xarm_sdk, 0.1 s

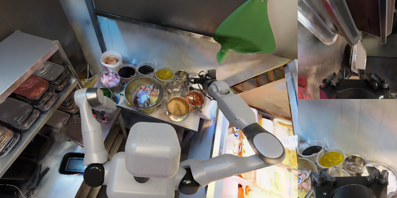R 654 -308 314, 78 25 -58, 29 -96 -1, 88. L 412 539 69, -10 91 -40, -5 39 92, 31. Camera -89 -17 1141, 54 1 -84, 6 -100 2
right.set_servo_cartesian([654.0, -307.9, 314.3, -178.5, -54.7, 16.0])
right.set_gripper_position(850)
left.set_servo_cartesian([412.0, 539.4, 69.3, 113.3, 0.1, -173.5])
left.set_gripper_position(301)

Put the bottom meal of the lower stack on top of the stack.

left.set_servo_cartesian([412.6, 549.5, 67.1, 112.8, 0.1, -173.6])
left.set_gripper_position(311)
